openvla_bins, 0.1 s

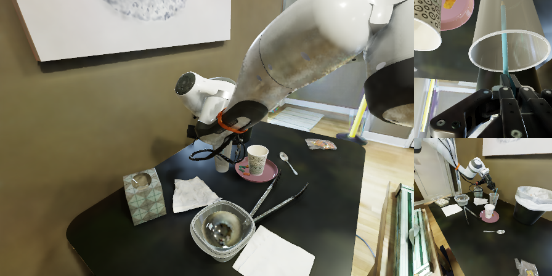R 65 -41 831, 36 30 88, -89 -16 42, 6. Camera 568, -4 -88 -47

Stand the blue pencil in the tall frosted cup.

129 135 131 128 128 128 0
